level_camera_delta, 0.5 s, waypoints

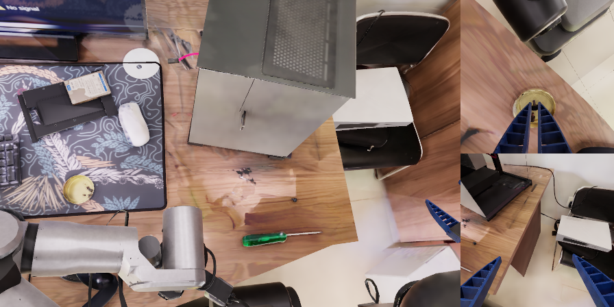R 601 664 136, -37 58 73, 90 2 44, 102. L 22 834 -37, 2 98 -20, -45 -17 -87, 9. Camera 866, 16 94 30, 99 -16 0

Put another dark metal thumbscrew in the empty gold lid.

L500512499499501501513
